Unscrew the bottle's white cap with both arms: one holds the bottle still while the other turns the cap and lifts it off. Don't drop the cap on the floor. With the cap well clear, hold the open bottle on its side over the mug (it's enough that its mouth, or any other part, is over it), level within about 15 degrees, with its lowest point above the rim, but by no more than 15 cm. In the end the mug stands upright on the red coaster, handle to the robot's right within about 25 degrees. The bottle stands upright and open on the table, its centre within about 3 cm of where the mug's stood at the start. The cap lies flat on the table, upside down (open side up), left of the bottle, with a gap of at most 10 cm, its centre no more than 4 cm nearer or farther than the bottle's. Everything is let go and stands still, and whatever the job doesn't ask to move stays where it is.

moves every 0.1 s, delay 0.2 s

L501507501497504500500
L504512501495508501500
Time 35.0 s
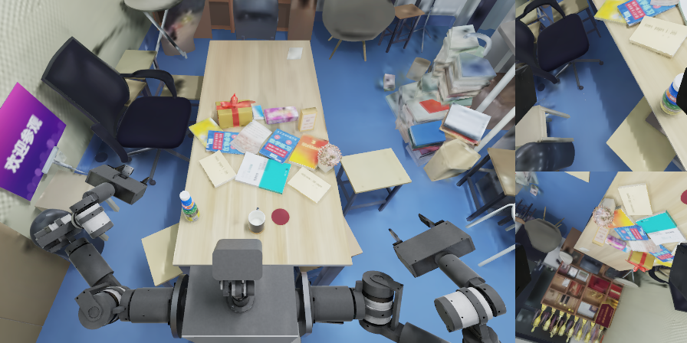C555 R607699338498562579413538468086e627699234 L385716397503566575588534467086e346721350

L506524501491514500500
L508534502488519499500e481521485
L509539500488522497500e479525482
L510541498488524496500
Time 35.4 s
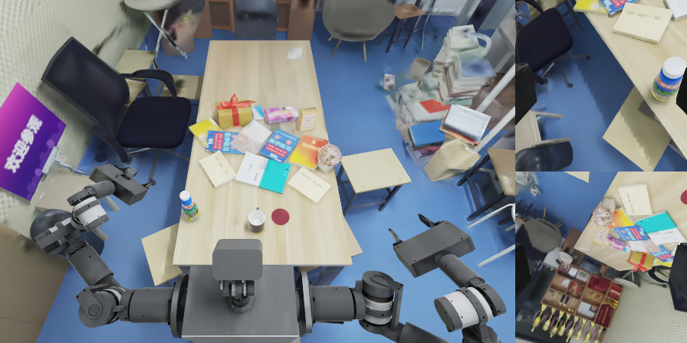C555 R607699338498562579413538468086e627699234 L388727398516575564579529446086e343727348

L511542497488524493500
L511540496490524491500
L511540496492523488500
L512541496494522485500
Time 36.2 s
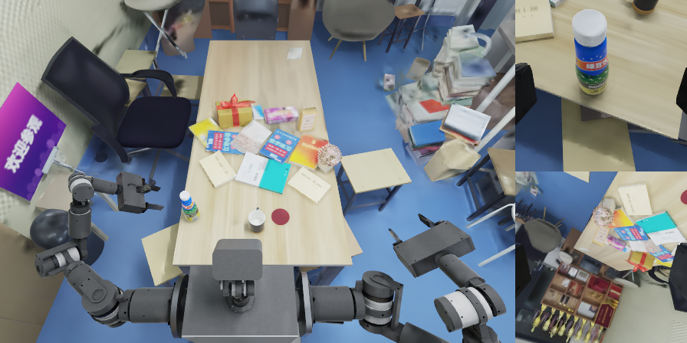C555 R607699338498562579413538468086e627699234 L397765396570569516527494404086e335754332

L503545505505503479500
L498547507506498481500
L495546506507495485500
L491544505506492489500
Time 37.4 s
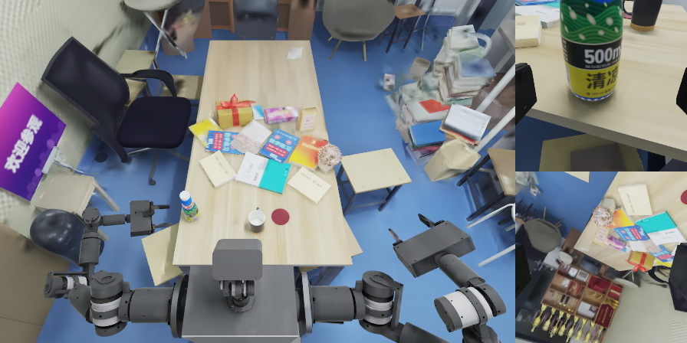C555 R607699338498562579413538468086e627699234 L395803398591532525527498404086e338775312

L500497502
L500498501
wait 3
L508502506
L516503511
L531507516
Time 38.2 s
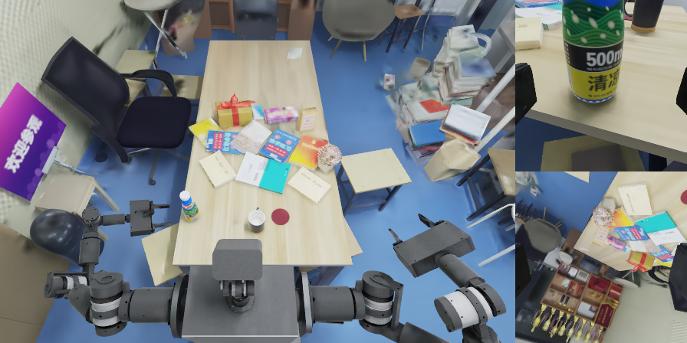C555 R607699338498562579413538468086e627699234 L396802399591531526528499404086e339775313

L543512519
L539511515
L530509510
L522507507
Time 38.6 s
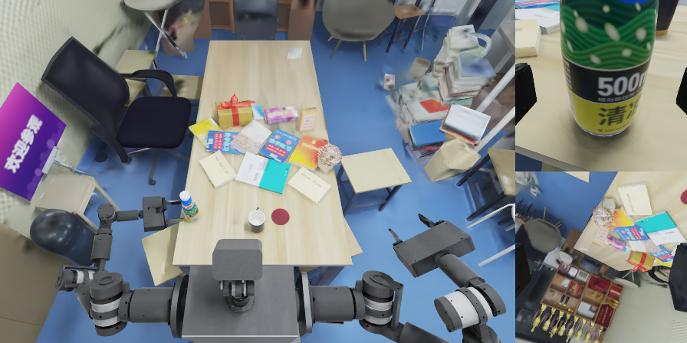C555 R607699338498562579413538468086e627699234 L412806406591531526528499404086e345778318

L515505505
L507502502
hold
hold
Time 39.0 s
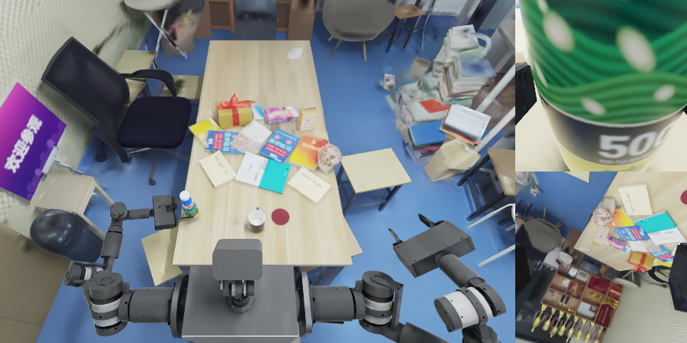C555 R607699338498562579413538468086e627699234 L419808408592531526527500404086e349780321

hold
R499493506499504502480 L500500500500500500460
R498485512498508505480 L500500500500500500460
R491477526497512507493 L500500500500500500460
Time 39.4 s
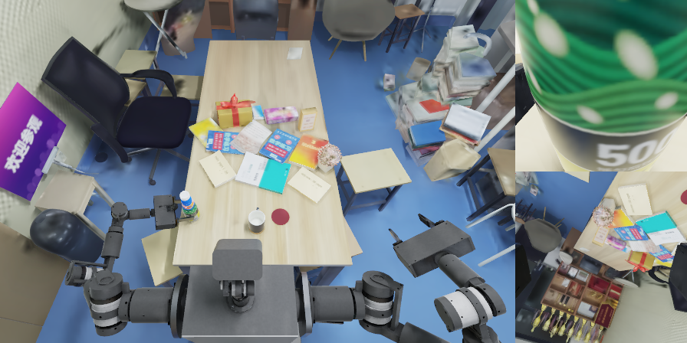C555 R607698339499562578412537470073e624694236 L419808408592531526527500404068e349780321

R485470538496515509500 L500500500500500500460
R477476547494514509500 L500500500500500500460
R470482553494512508500 L500500500500500500460
R464492553495510507500 L502494501
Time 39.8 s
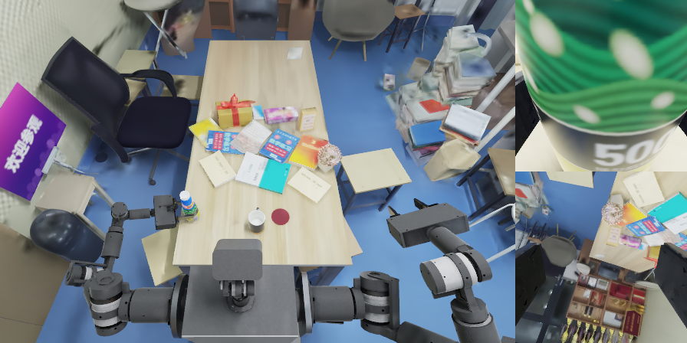C555 R599686357506568573403521489067e609671246 L419808408592531526527500404067e349780321

R461500553495508508500 L505488501
R458506551495506508500 L517484504503498503490
R456513549494504508500 L527482507504497505490
R454520544494503508500e482483553 L538483509505496506490
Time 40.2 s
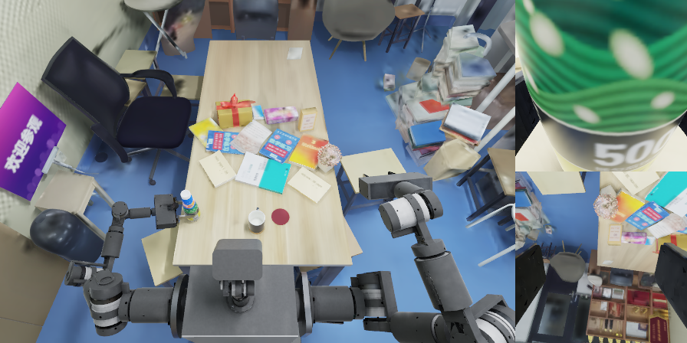C555 R584685377506573568400510499067e596655264 L422805409590533528529502404067e350780321

R453524542494503508500e485489553 L547485511507495507490
R453528538493503509500 L550488511507495507490
R452532535492503510500 L550489511507495508490
R451536531492502509500 L551491513508495508490
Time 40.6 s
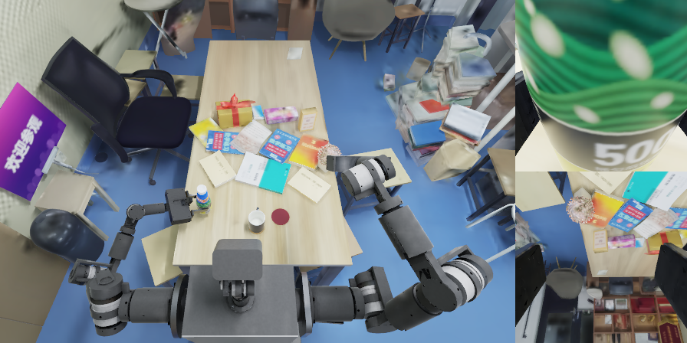C555 R563695395499579561400496504067e586649287 L441798414584538537535512407067e354782323

R451536528492502510500e489505549 L552493513508495508490
R451540523491503510500e493508549 L551494513507495508490
R450540519491503510500 L551494513508494508490
R451544515490503511500 L550494511508495507490
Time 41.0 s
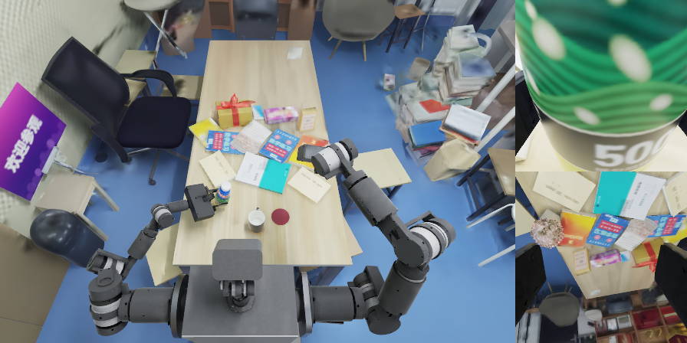C555 R539712408488586550403480511067e577652309 L465794420575544550541528413067e370784331

R451543511490504511500 L545495511507496507490
R451544507489504511500e491520542 L535496508504497505490
R451545504488504512500e494523542 L522497506503498504490
R453544501487504511500 L511499502
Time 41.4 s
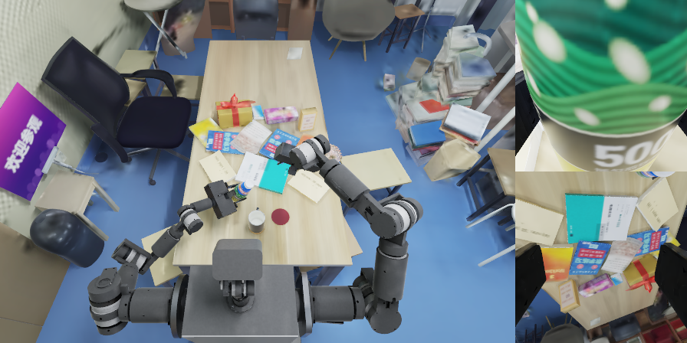C555 R520729412477589539408467520067e572658324 L482792424569545557543538418067e384785336

R456542498487505510500 L503500500
R467530497491504508500
R479520497494503505500e502515518
R489510498497501502500e506509512
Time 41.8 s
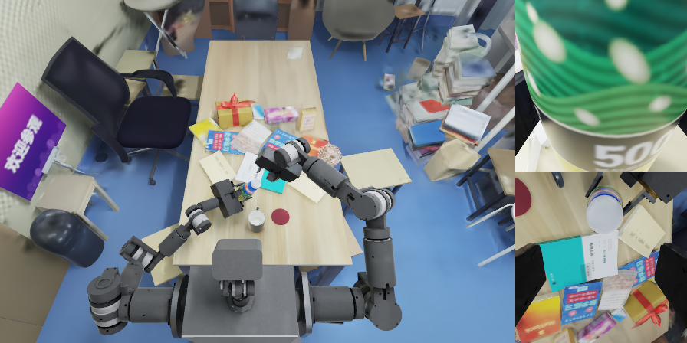C555 R502745412465590525415458532067e568666337 L484792425567546558543540419067e389784337

R499503501
hold
hold
hold
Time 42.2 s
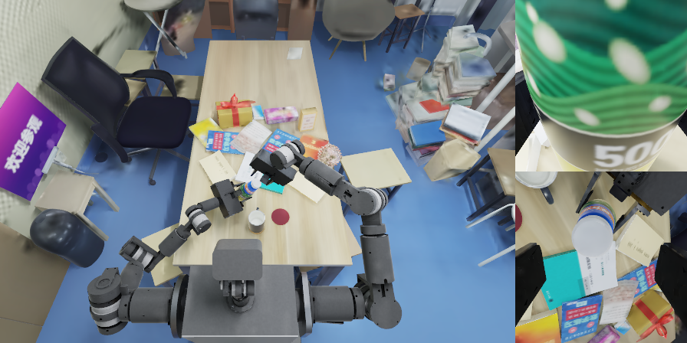C555 R499747412464590524417457535067e568670341 L484792425567546558543540419067e389784337

R499507501
R497515503
R494525505
R492531506
R493525504e499512511
R494517503e501510509
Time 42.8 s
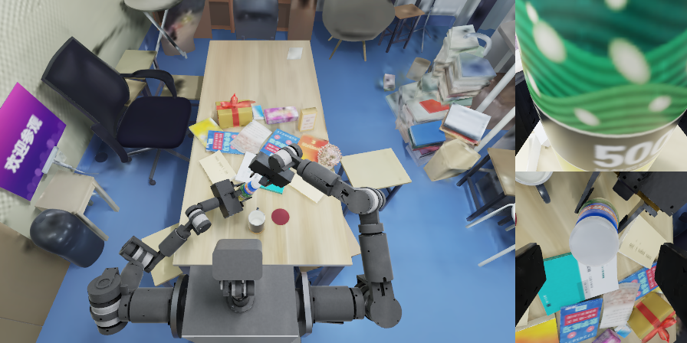C555 R497757414464590524417457534067e566673344 L484792425567546558543540419067e389784337

R495513503
R496511503
R498506501
hold
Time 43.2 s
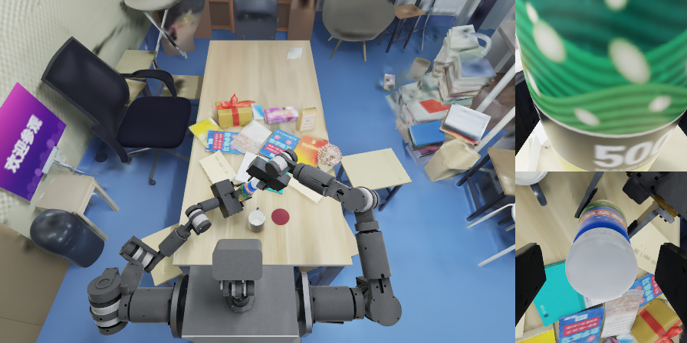C555 R495763415463590524416457534067e566677347 L484792425567546558543540419067e389784337

hold
hold
R500500500500500501460
R500500501500500501460
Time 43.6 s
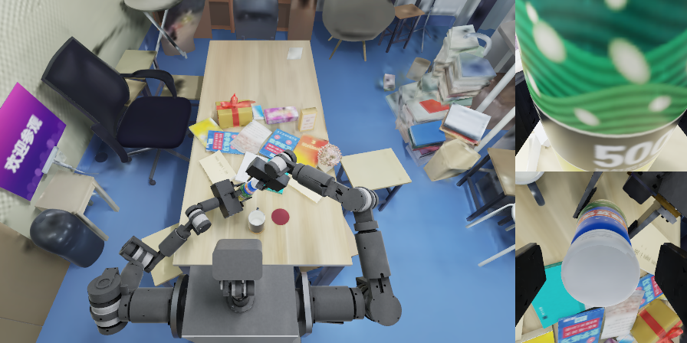C555 R495763415463590524417457534067e565677347 L484792425567546558543540419067e389784337

R500500501500501500460
R500500499500500500460
R500499500500500501460
R500500500500500500460
